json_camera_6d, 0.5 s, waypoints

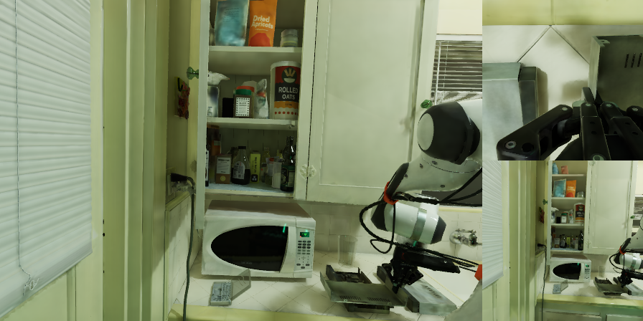R 542 450 814, -15 97 17, -98 -16 5, 3. Camera 553, 4 -100 -6
{"arm": {"position": [0.542, 0.450, 0.814], "rotation": [-0.082, 0.161, -0.984, -0.985, -0.164, 0.055], "gripper": 0.003}}

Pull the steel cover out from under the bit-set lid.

{"arm": {"position": [0.551, 0.459, 0.823], "rotation": [-0.077, 0.166, -0.983, -0.986, -0.156, 0.050], "gripper": 0.000}}
